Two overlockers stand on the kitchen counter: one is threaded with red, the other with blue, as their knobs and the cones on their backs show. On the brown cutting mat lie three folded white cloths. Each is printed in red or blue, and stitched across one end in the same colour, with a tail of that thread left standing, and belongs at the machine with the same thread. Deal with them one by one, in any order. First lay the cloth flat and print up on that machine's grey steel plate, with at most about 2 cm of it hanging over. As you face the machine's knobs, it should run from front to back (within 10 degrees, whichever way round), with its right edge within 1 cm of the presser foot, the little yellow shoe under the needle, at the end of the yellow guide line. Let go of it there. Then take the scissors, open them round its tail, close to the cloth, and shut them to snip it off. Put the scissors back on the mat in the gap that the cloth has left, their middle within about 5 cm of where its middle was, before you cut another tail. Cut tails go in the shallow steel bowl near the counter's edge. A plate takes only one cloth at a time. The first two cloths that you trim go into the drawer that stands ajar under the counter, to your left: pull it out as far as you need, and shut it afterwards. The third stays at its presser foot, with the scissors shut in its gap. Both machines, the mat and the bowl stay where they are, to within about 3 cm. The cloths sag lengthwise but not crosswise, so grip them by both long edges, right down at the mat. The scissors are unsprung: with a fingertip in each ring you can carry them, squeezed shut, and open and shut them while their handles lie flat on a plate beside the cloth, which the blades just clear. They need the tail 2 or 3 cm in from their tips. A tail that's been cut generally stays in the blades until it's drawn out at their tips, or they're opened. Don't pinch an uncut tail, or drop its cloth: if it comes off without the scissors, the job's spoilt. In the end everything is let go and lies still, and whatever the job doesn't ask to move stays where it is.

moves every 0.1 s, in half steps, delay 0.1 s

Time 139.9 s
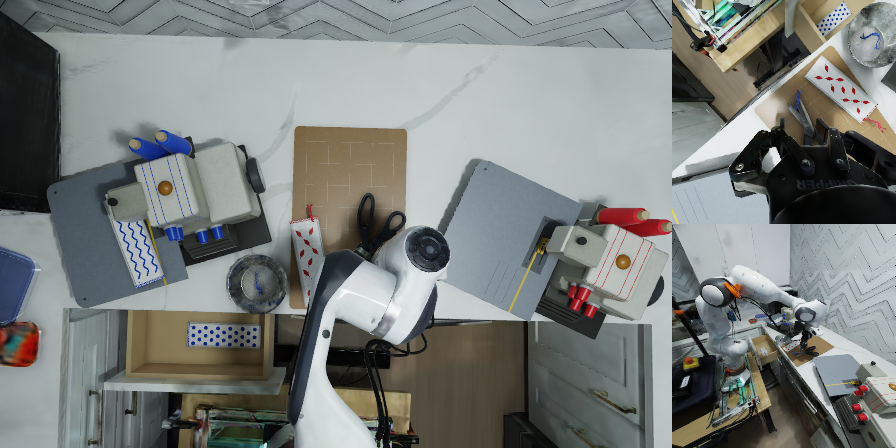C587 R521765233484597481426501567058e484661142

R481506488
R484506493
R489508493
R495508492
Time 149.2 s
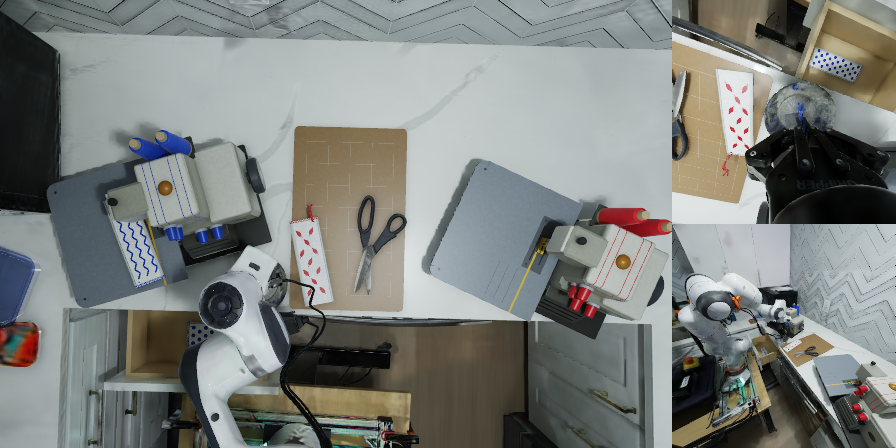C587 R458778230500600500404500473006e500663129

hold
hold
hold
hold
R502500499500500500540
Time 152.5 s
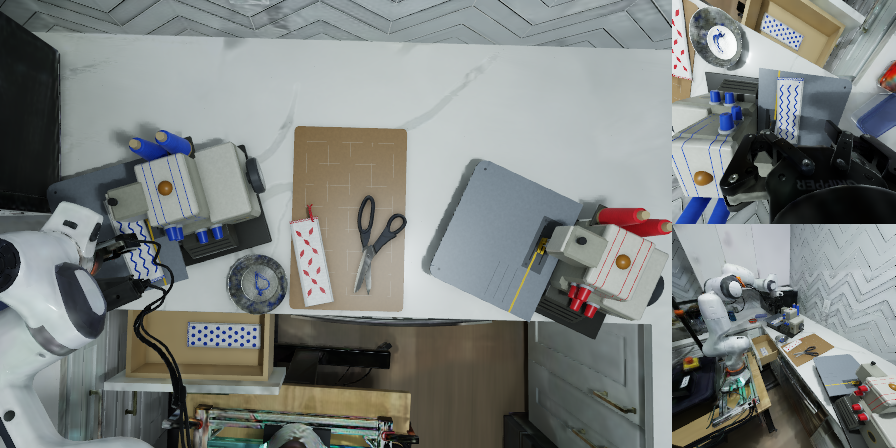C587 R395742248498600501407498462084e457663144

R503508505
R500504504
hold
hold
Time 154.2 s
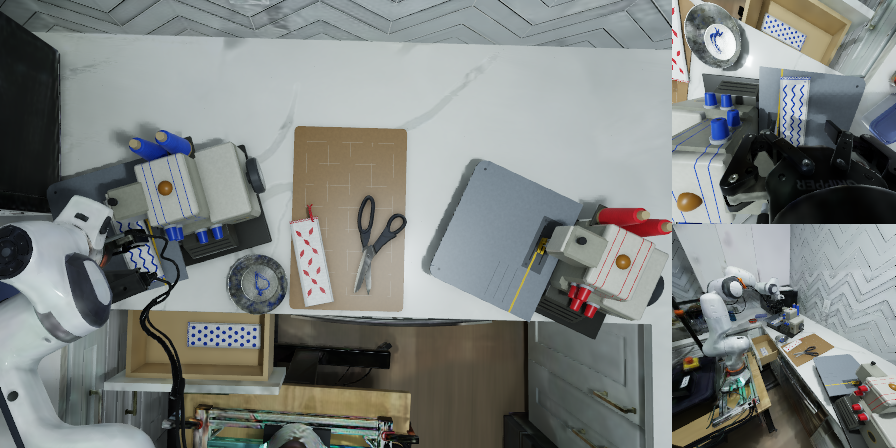C587 R396751250500600498407499465084e452665146

R497584518
R496560512
R494540509
R494532506505500504500
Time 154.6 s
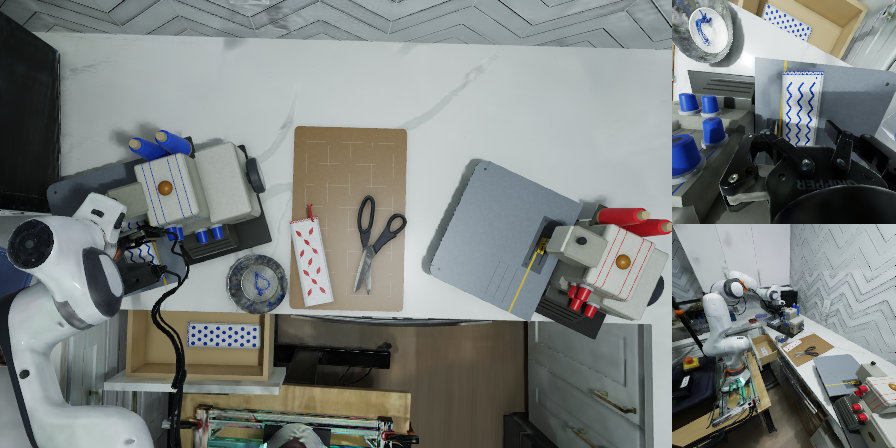C587 R397763252502600498406501465084e447668148

R494522506503500505500
R496518505
R495514508
R495514508
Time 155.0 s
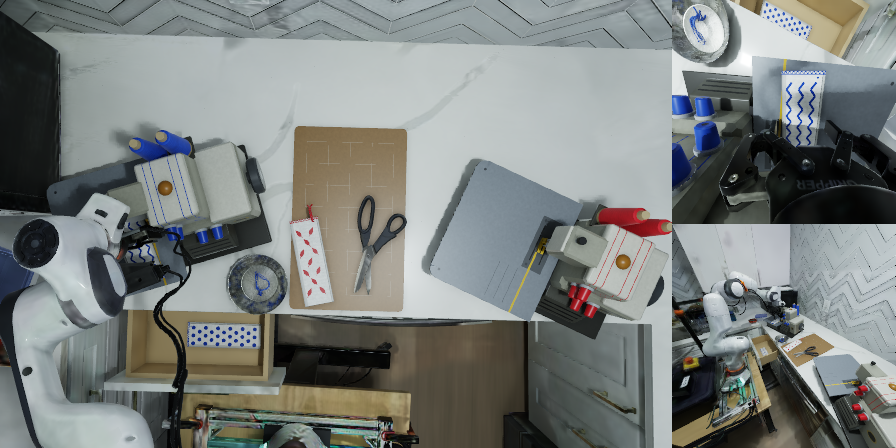C587 R397765252501600498406500466084e447668148

R494514506
R494514506506498501500
R496512505
R498508501
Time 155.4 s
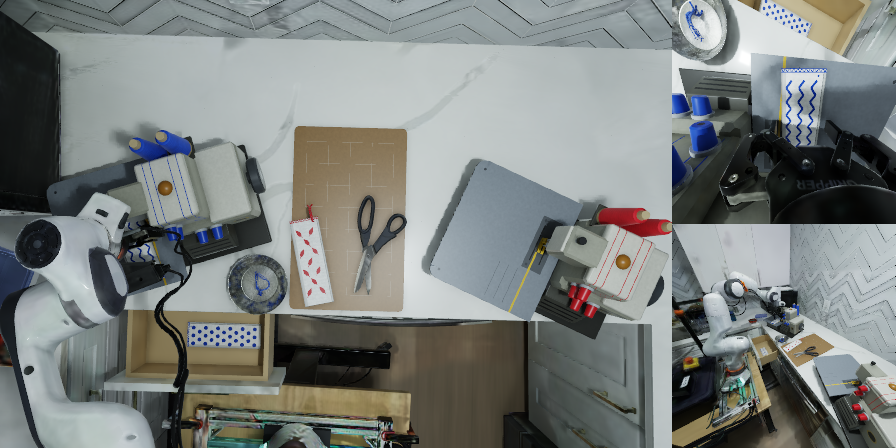C587 R396766253500600499406500465084e447668148

hold
hold
R503498501
R503496501
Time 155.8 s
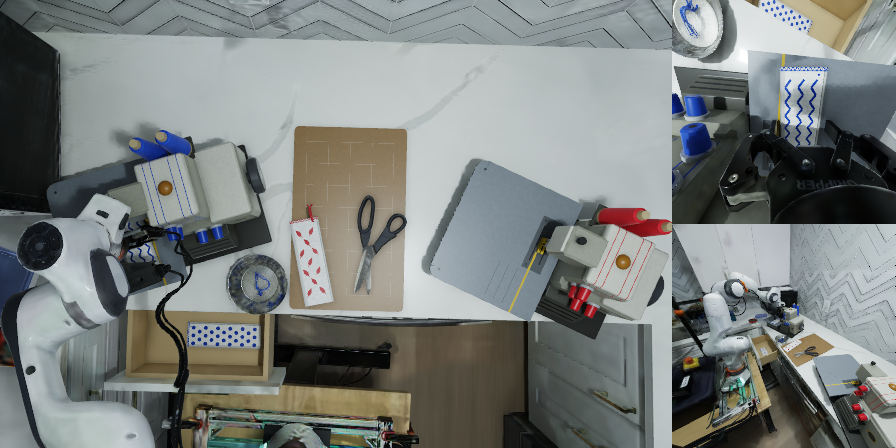C587 R396767253500600500406500465084e447668148

R503496501
R503496501
R503496501
R503496501
R503496501
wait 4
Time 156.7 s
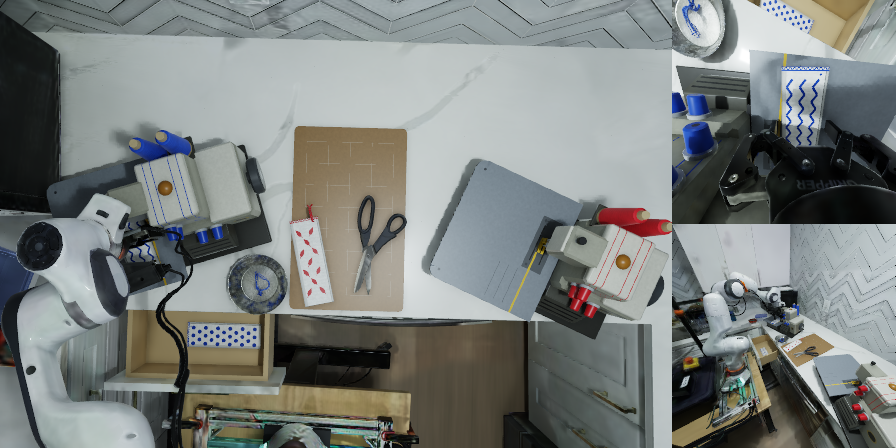C587 R396767253500600500406500465084e447668148

hold
hold
hold
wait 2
R499500498498500501460
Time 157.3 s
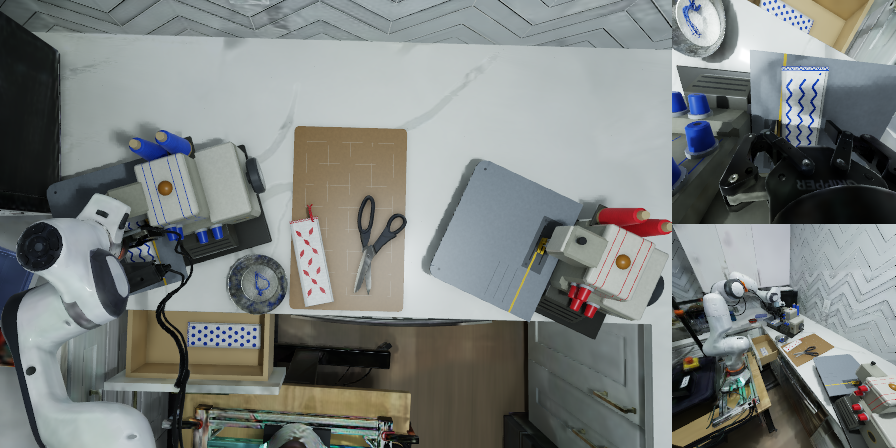C587 R396766253500600500406500465084e447668148

R501500497498500501460
R501500497498500501460
R501500497498500501460
R499500498498500501460
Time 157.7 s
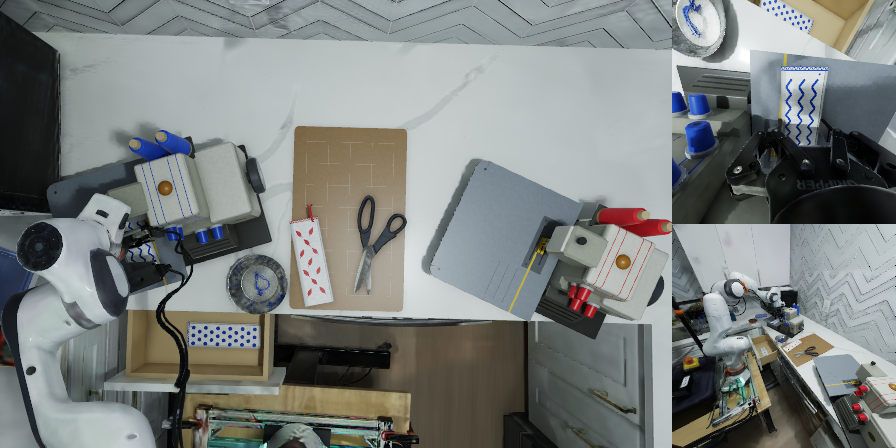C587 R396766253500600500406500465066e447668148

R499498498498500501460
R499476494498500501460
R496454490
R490420473
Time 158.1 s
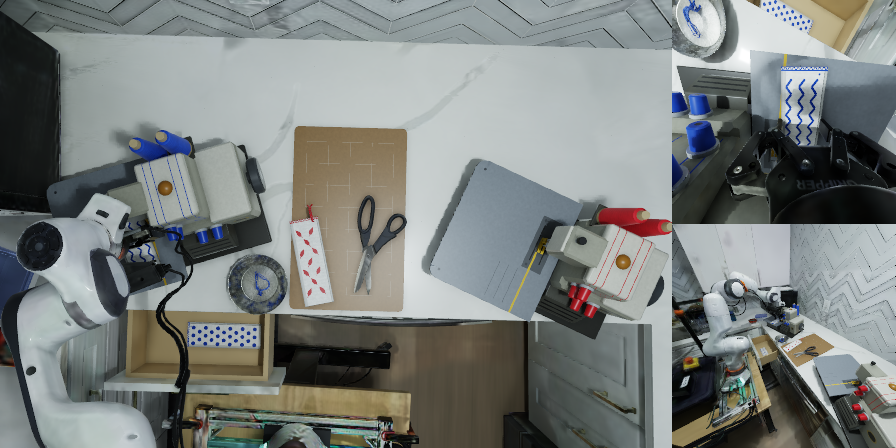C587 R396766253500600500406500465065e448668148

R487392456
R479382433501506497490
R475380414502510499490
R474410413502524499490
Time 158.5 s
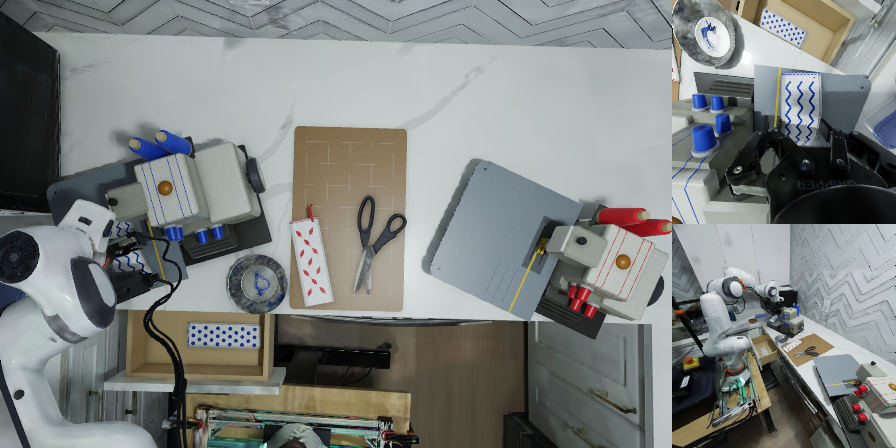C587 R394752248499600500407499464065e454665145

R475438419500534500490
R489472417499554498490
R501494415499568498490
R522506402498586497490
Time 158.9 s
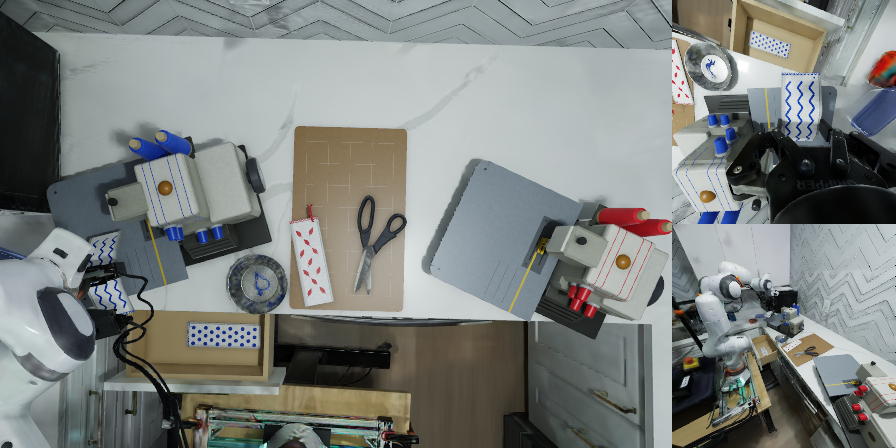C587 R391740237499600500402499481065e464661140

R537510390499600498490
R559510383498608501490
R573512379499612503490
R586522381500614504490
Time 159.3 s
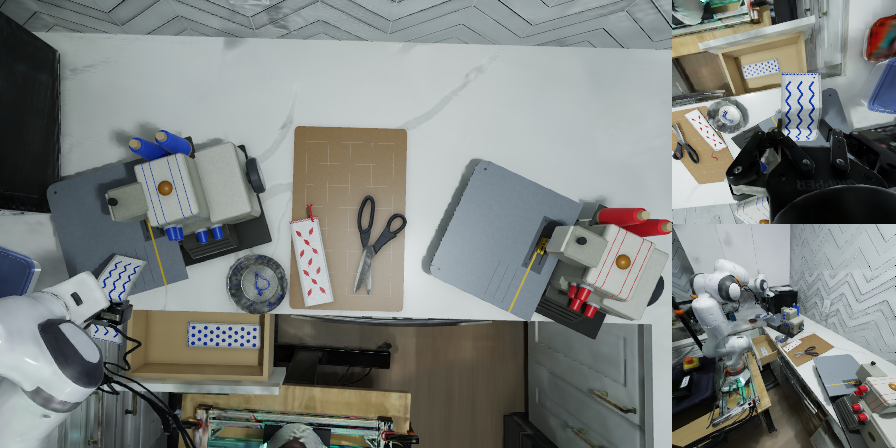C587 R395740224501600501404501530065e476660136

R592534382500616504490
R593554384500614504490
R589572389500612504490
R581596396502608503490
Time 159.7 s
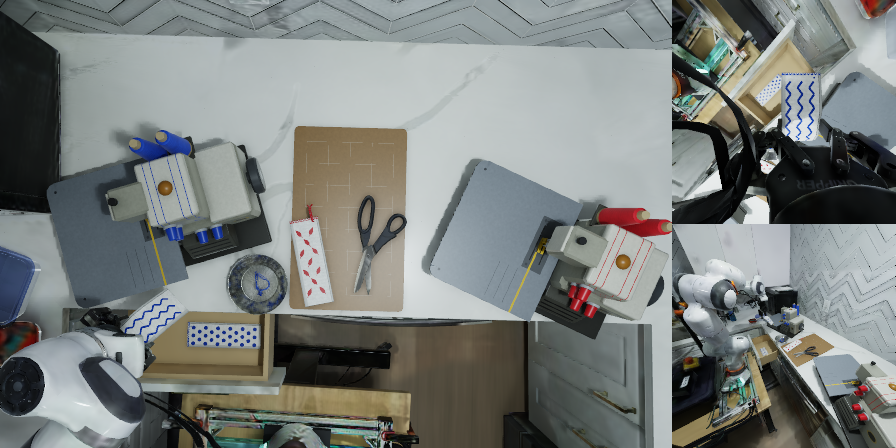C587 R408743208502600499436502577065e494661127

R576616403503606505490
R563638416505592504490
R555652426505580504490
R537660446502558503490
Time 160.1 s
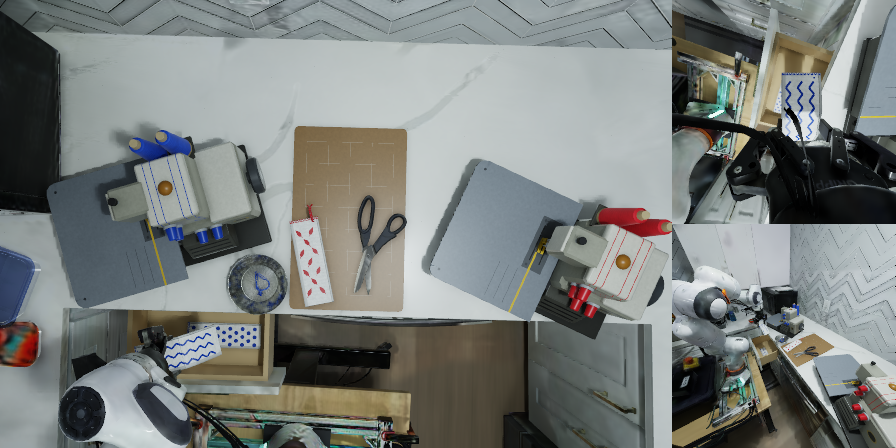C587 R420758196502600499481501598065e504664117

R523664462502540503490
R510660478502524503490
R503660489501516502490
R500656496498510501490
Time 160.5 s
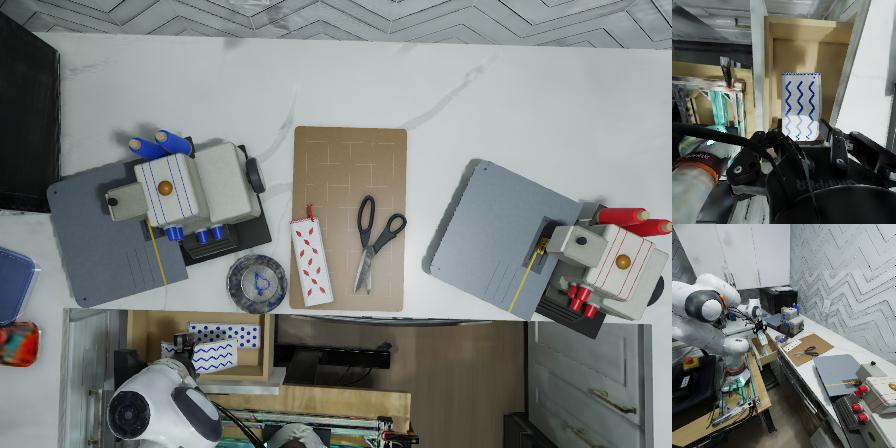C587 R424780189500600501499499600065e502663115

R499652503497508499490
R501642509499506498490
R500634512
R499626510
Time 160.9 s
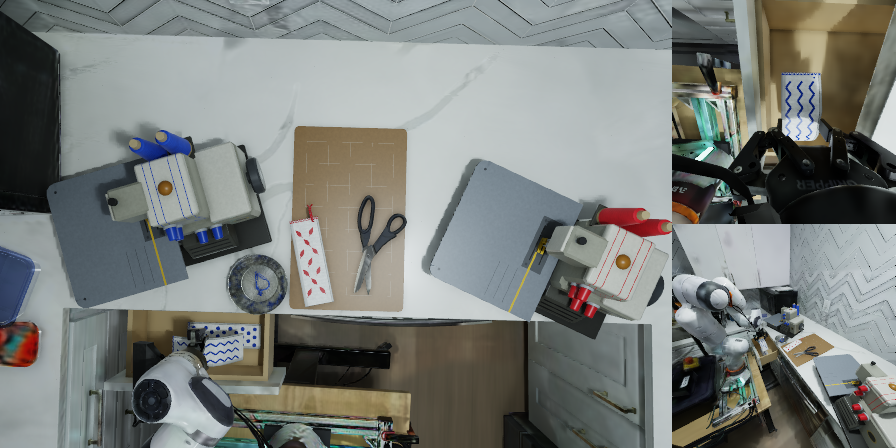C587 R424800189499600501502499600065e489660124

R498622508
R498618508
R501618509
R504614514
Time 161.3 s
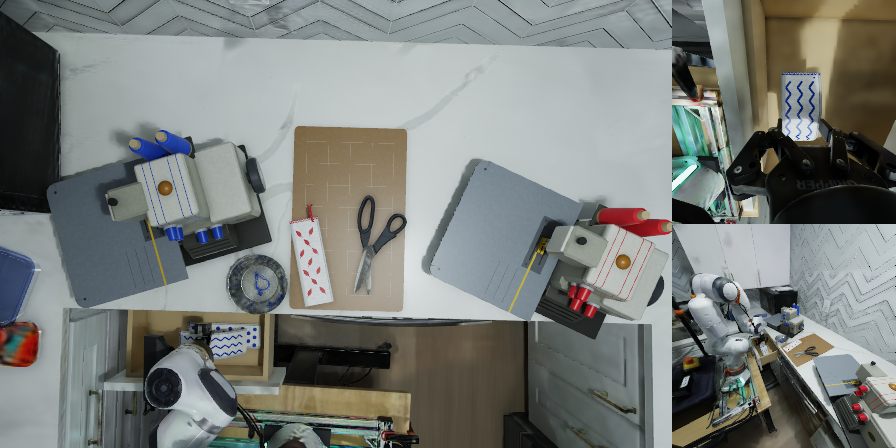C587 R424815189499600500503500600065e472660136

R506612517
R505602520503500493490
R504594518503500493490
R509576518
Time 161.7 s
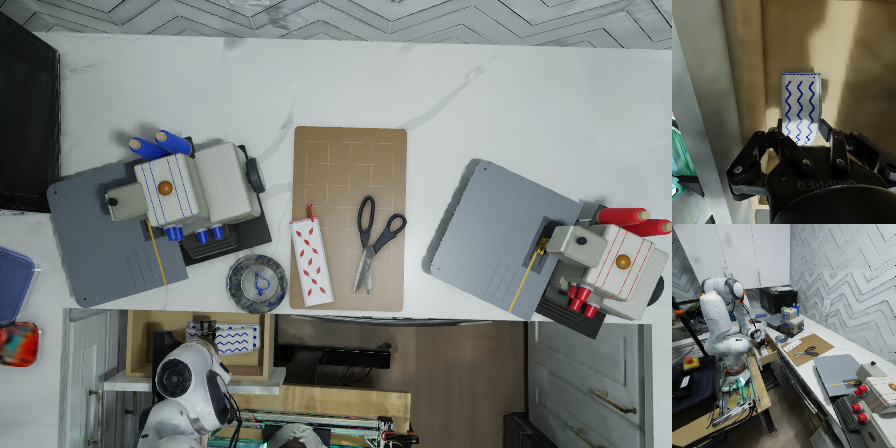C587 R423828188498600499503501600065e453665144

R509560518
R511540517
R508524516
R507516512
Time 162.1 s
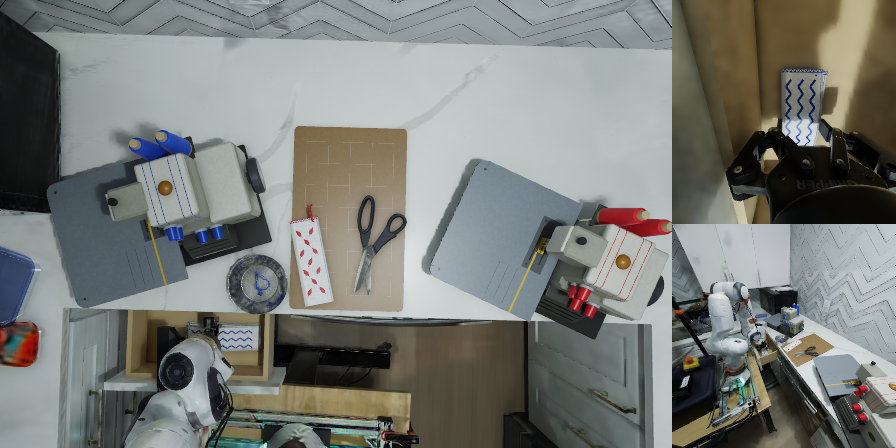C587 R423836189500600499502501600065e446670151

R506510510
R508510509
R508510509
R507510507
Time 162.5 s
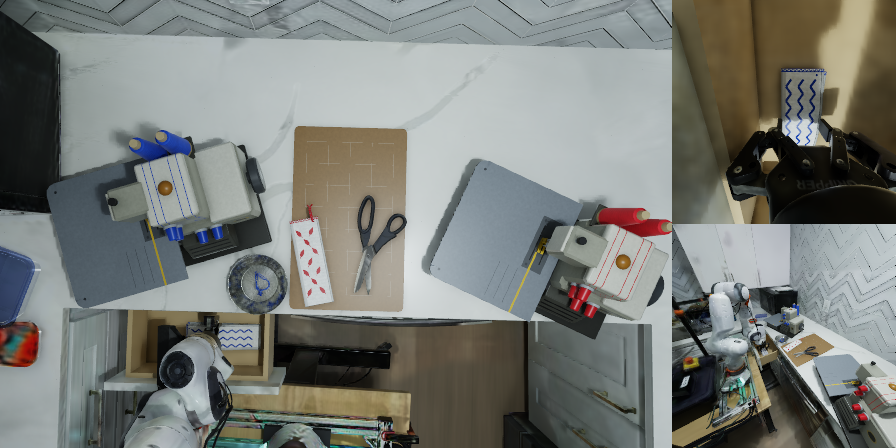C587 R423836190500600499503501600065e445670152

R506508506
R502506503
hold
hold
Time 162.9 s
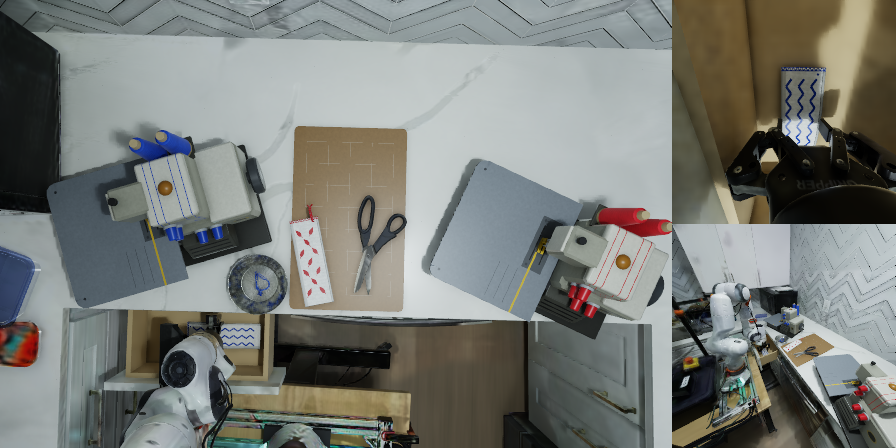C587 R424837190501600500503500600065e444671153

hold
hold
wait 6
R499496498500500500514
R499496498500500500508
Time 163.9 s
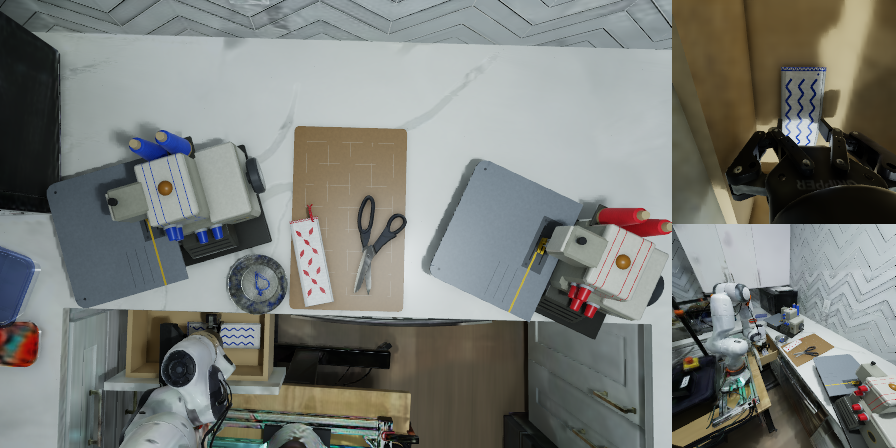C587 R424838191501600500503500600065e444671153

R501476497500500500508
R500456496
R502436492
R501420483
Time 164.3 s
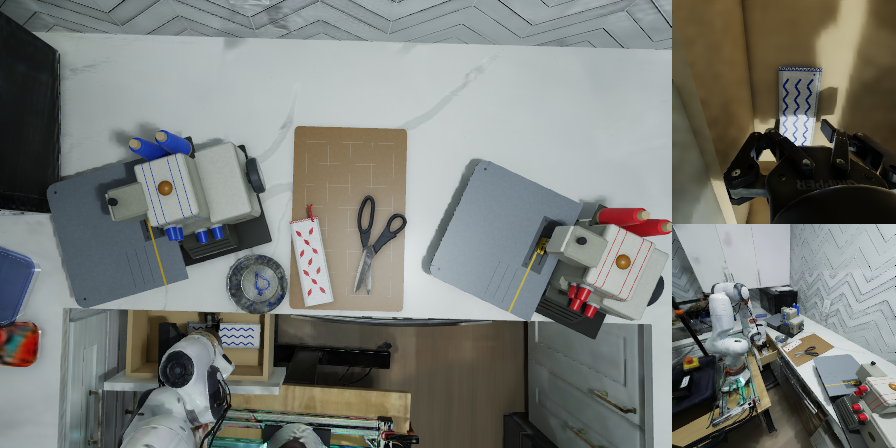C587 R424836192501600502502498600073e445670151

R502412473495504503500
R505408466495504503500
R506404461492506503500
R510402459492506503500
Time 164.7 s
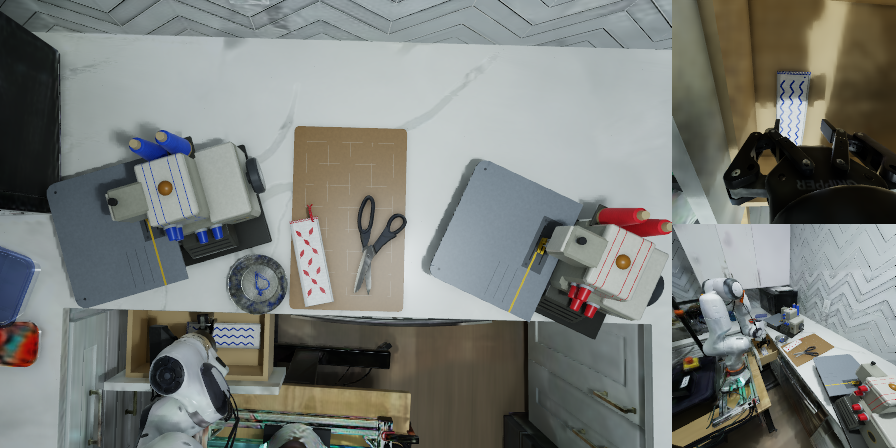C587 R423825193501600503501497600073e455664142

R509392461495506503500
R509384466498506504500
R512372469
R513362471499504503500
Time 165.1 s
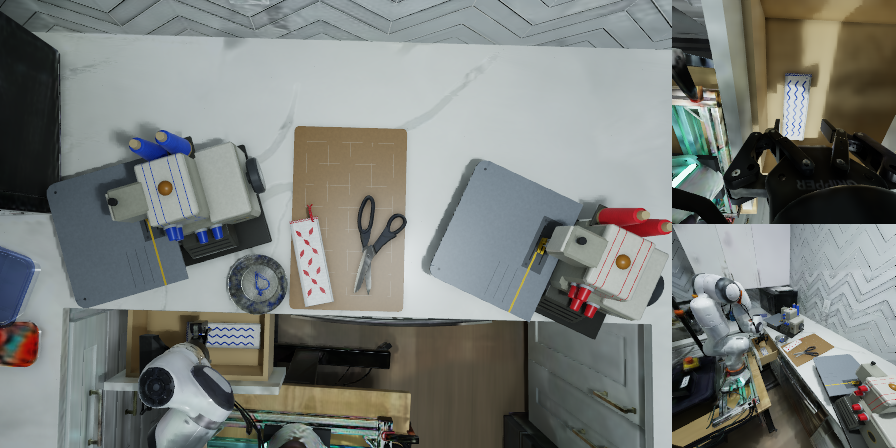C587 R422811189501600500501500600073e478660135

R507382465501488502500
R502406461503474501500
R491444451503448498500
R485474441504426495500
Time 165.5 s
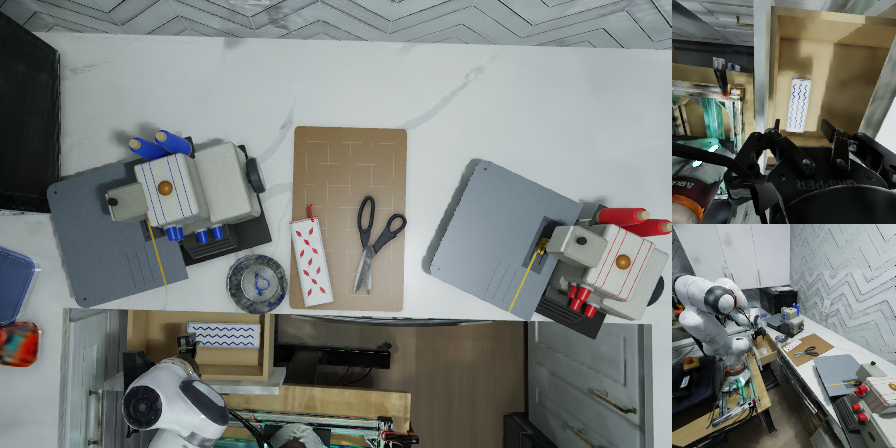C587 R420794184498600499493501600073e498662126

R473494430504406495500
R466500427504394495500
R464502426504388495500
R462500427504386495500
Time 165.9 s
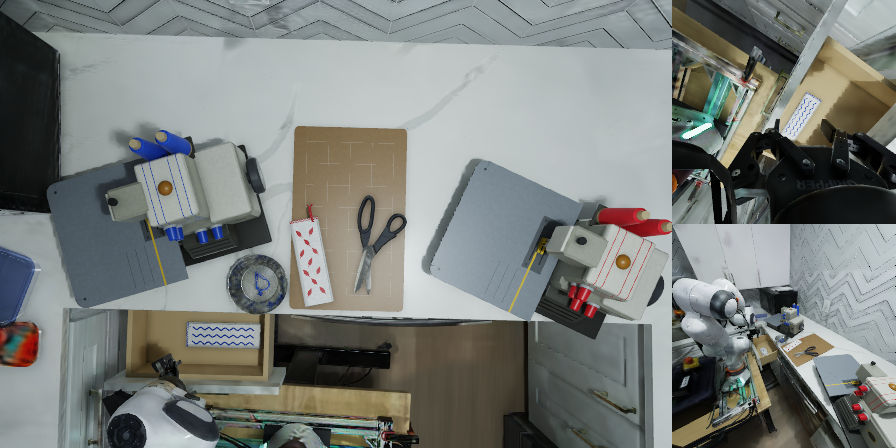C587 R413792174497600499449499586073e504664127

R464500431504386495500e511510552
R465500432504388495500e506510555
R470504444504398495500
R473508453504410495500
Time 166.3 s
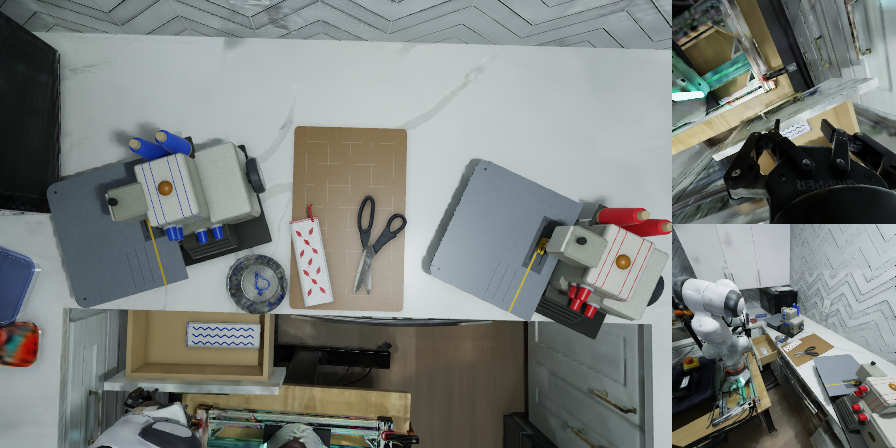C587 R405792161498600499410498544073e504664133

R483536473504430495500
R489564490504446495500
R496594509505466497500
R501614521506482494500
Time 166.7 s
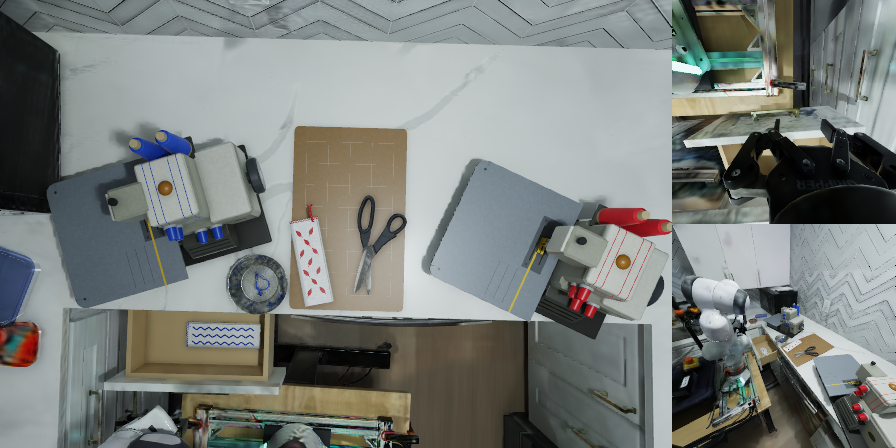C587 R401795154497600497401497510073e499664138

R507604534507490493500
R509586544507494493500
R507556550507496493500
R504532552506498494500
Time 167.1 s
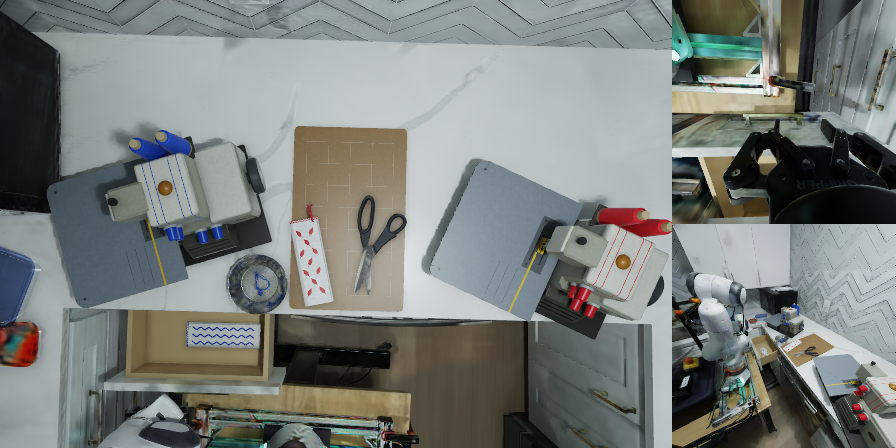C587 R402808155498600498400498504073e484661139

R500514549
R498506546
R498506550508500497500
R501506558513500499500
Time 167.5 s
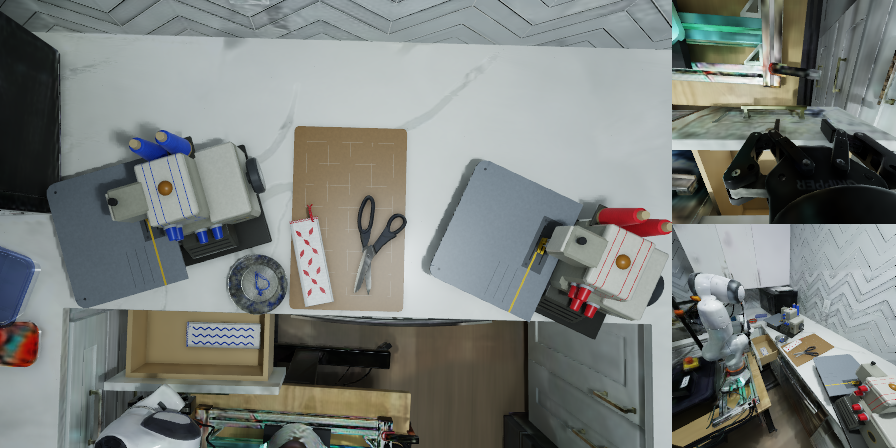C587 R402810160499600499400499503073e478660139

R502508579527500498500
R504508606540500496500
R506508628552502496500
R507508640558504495500
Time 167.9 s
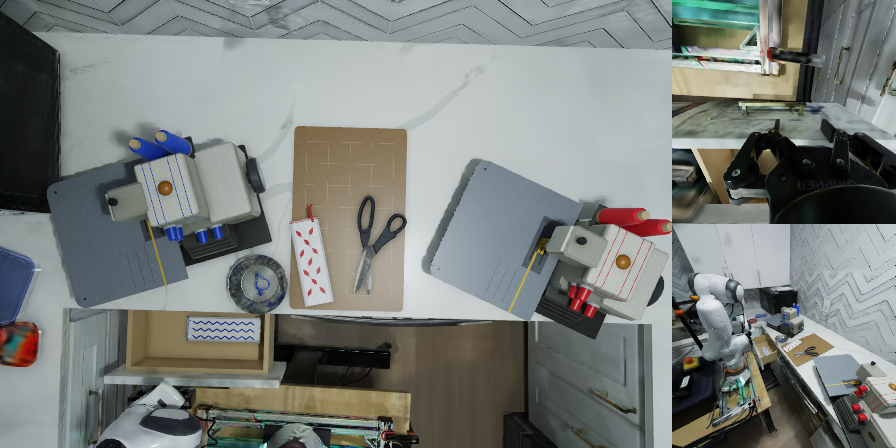C587 R402811166498600509400498502073e476660138

R506510642561504495500
R505510641561504495500
R504512639561504495500
R503512637562504494500
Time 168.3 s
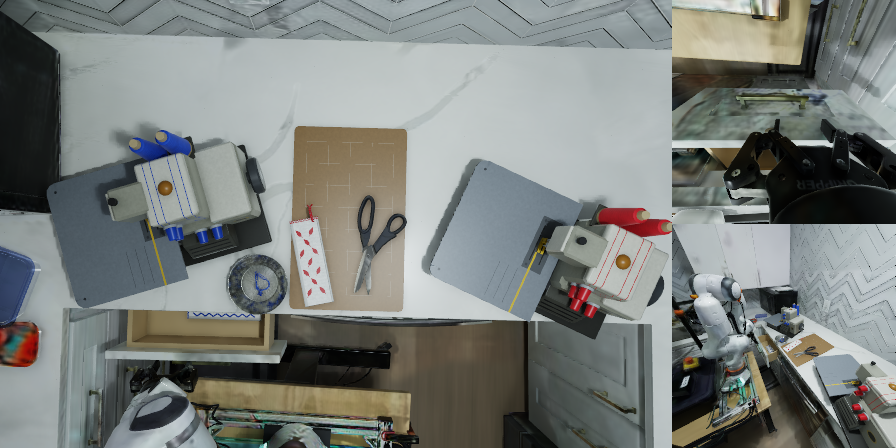C587 R403811182499593535400498502073e468660137

R504510639564504493500
R504510639564504493500
R502508633556502496500
R501508624549502496500
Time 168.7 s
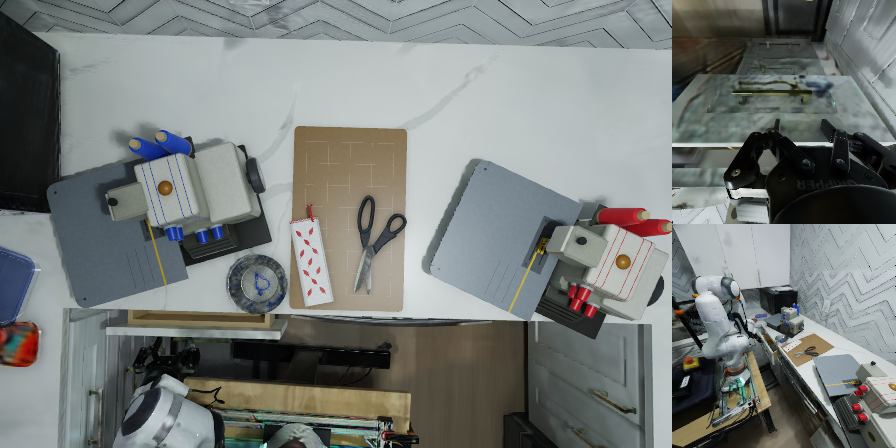C587 R404812197501580559400499503073e457662137

R499506609536500497500
R497504598527500498500
R498504581519500500500
R501502570514500500500
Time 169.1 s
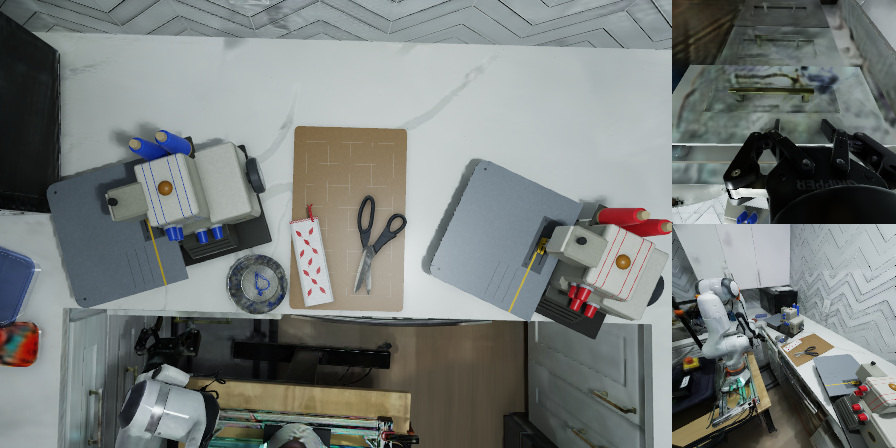C587 R403812209503571571400500503073e448665137

R504500563510500501500
R505500558507500500500
R506500548507500500500
R506500541
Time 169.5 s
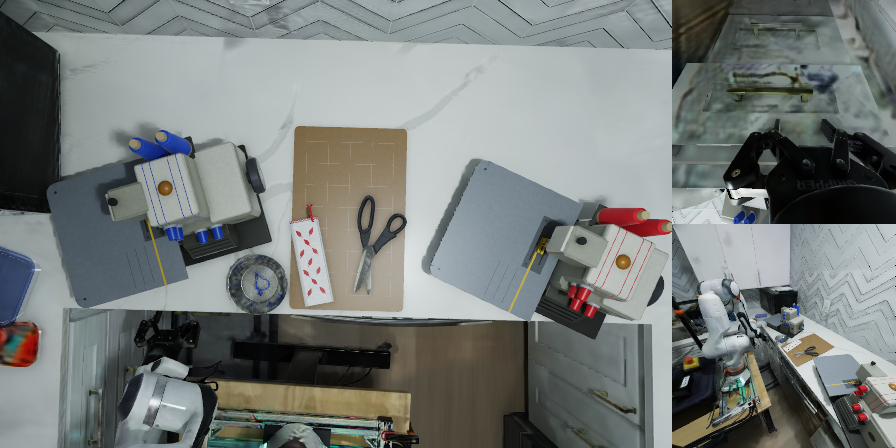C587 R403812214503568573400501503073e445666138

R505500535
R506500532
R505500530
R505500527
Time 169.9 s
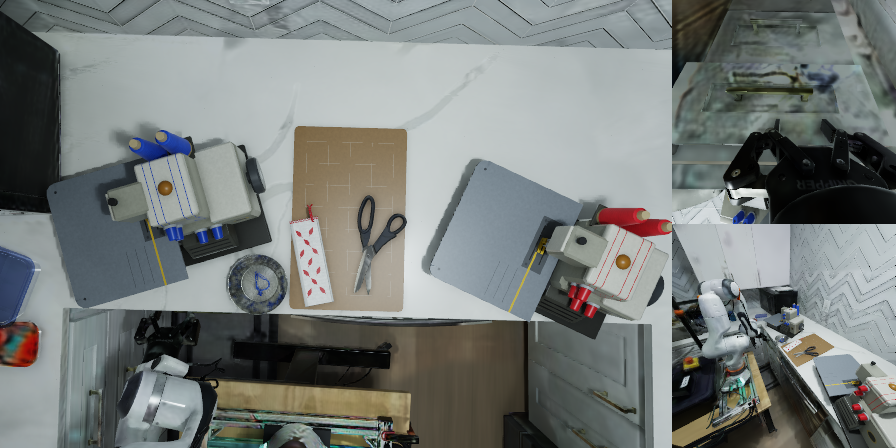C587 R403812215503568573400501503073e444666139

R505500523
R506502513
R504502502
hold
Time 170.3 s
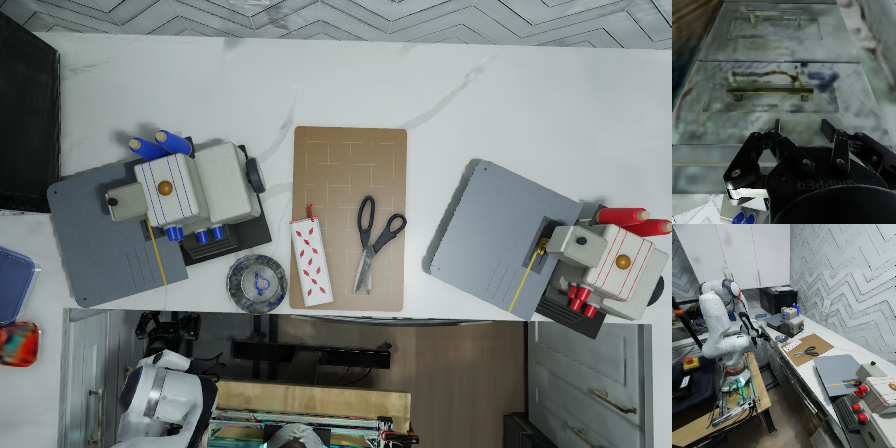C587 R403812218502567574400500503073e443667139

hold
R501492483496500500515
R501482464493500500515
R499464430484500501512
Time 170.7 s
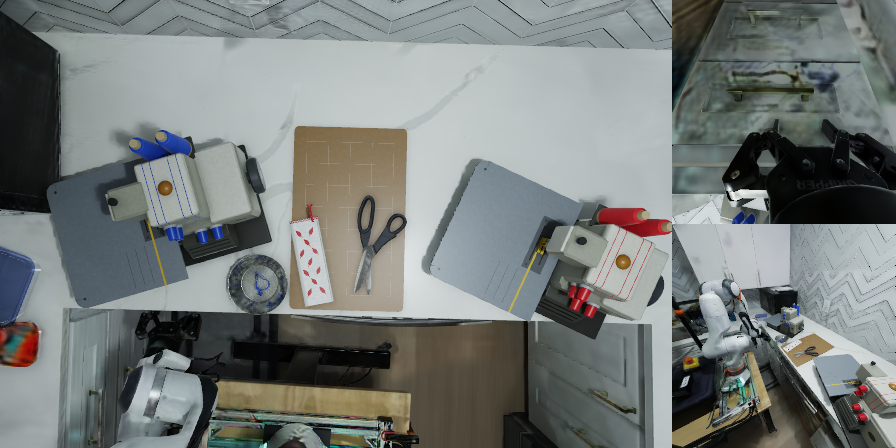C587 R404812219503567575400500504081e444667139

R497448393477498500500
R502424381463498502500
R508406380452496502500
R517378395438494503500
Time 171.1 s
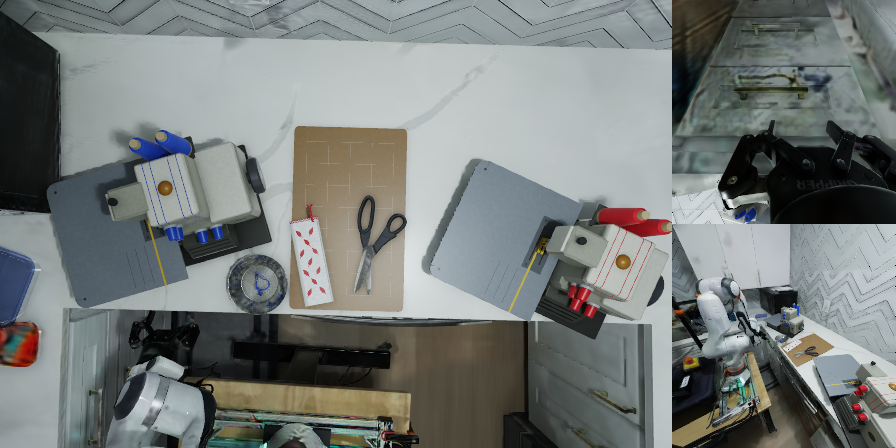C587 R403806213505572569400501506088e454663138

R527358408429494507500
R544344416427492508500e813528473
R562336417429488507500e804558474
R567346411436482507500e772576472
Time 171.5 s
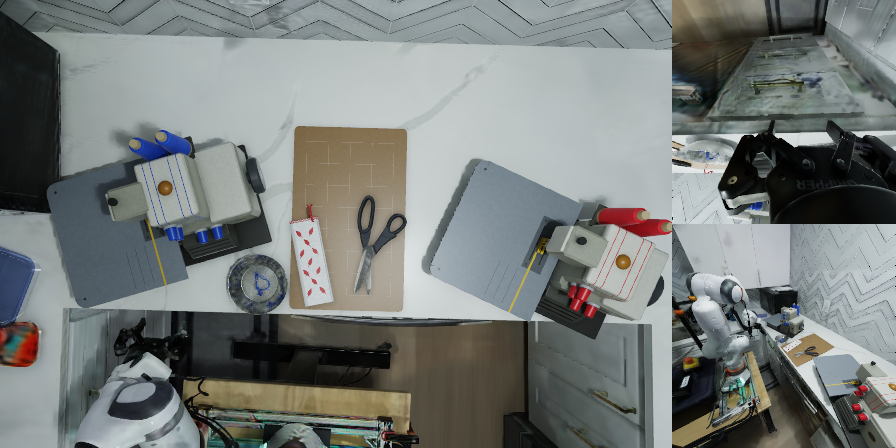C587 R405787209506588547401501511088e484661136

R566362412446482508500
R554392420458484507500
R544416426465484505500
R527444434473486502500
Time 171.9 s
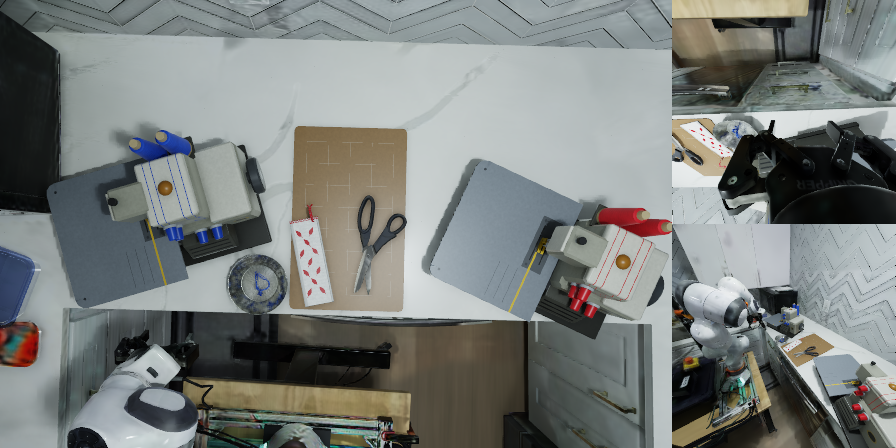C587 R415766205502596528400500509088e514669132

R516462438479488501500
R506482445485488498500
R498492447487488498500
R496498451489488497500
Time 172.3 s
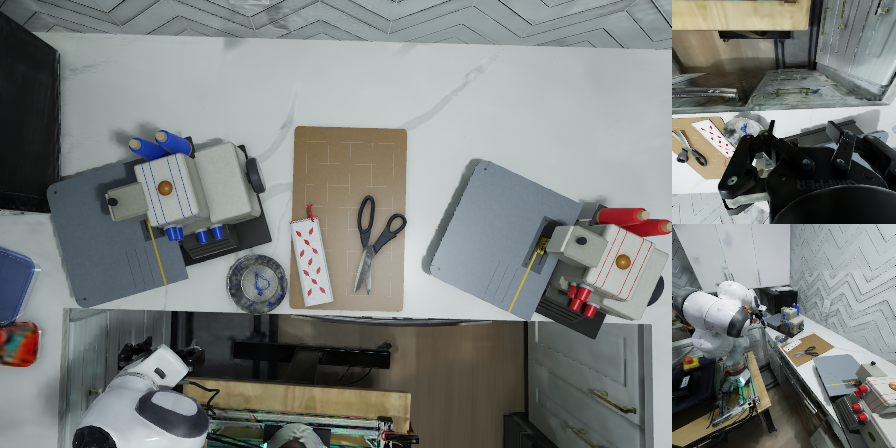C587 R418760203500597522400498508088e522673131

R496500451489488497500
R496500451489490497500
R496500451489490497500
R495500458490492499500
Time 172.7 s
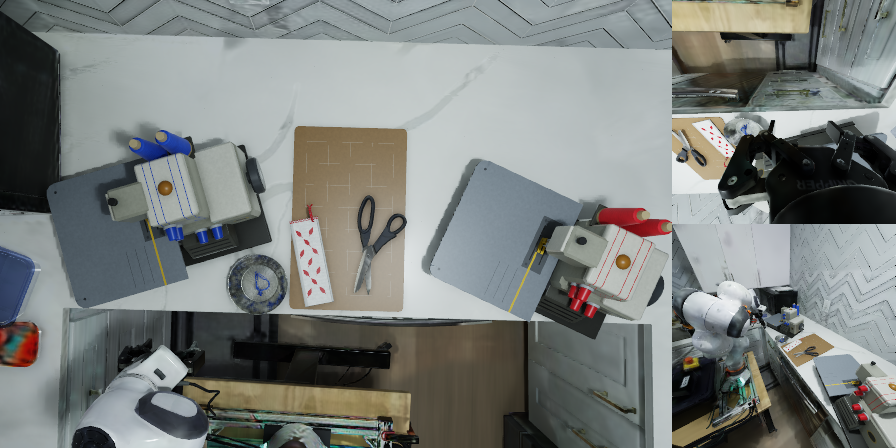C587 R418760201500598521400499507088e522674131

R495502470493494500500
R497504480496496500500
R498504489
R500502496
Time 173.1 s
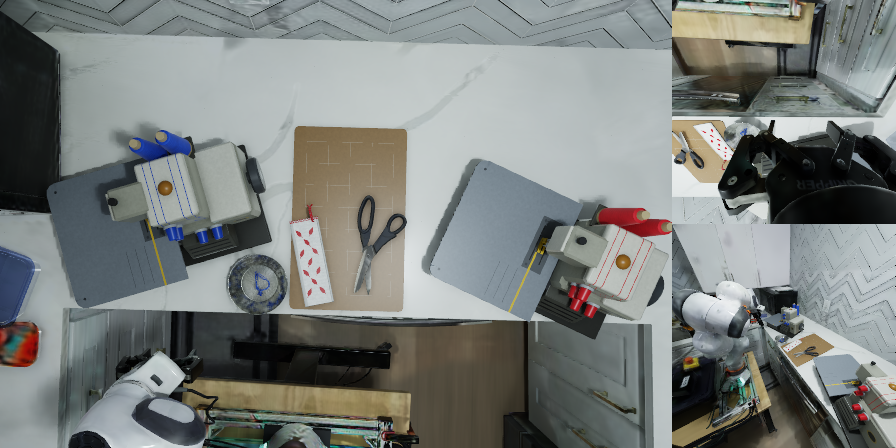C587 R418760197501598518400500504088e522674130

hold
hold
R500500504500502500500e497498499
R506496510500510500500e495494492
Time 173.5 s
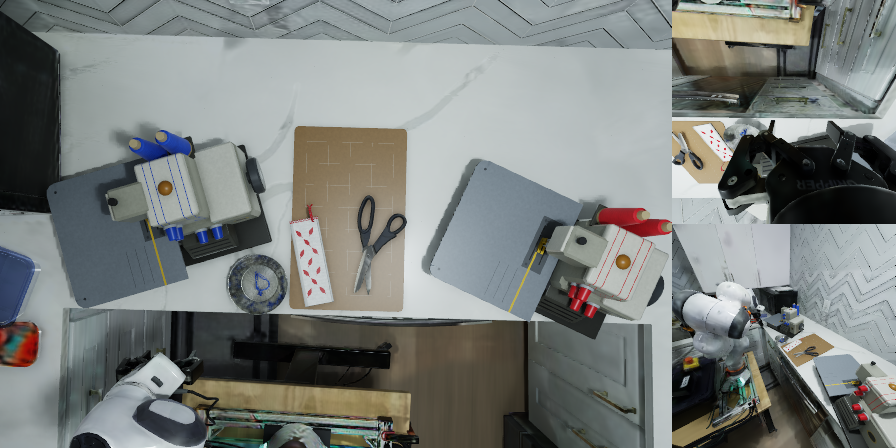C587 R418760197500598517400500503088e523674130

R515492521501520502500e489490479
R528484534504536502500e481484465
R541474550506550501500e470476448
R549466559508564502500e455468436
R556462567508574502500e440460429
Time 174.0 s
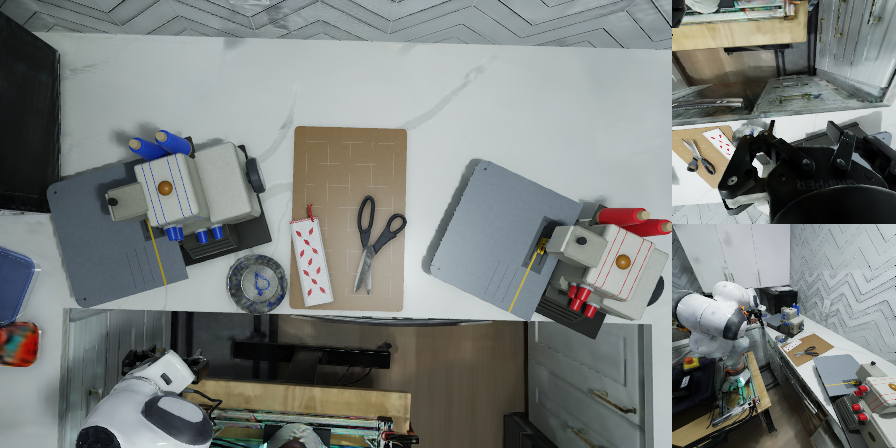C587 R422758200500599517402497518088e523674126

R563462571508584502500e423454425
R568464575508592502500e408450428
R571468581508598502500e393448434
R572472582508604502500e382448446
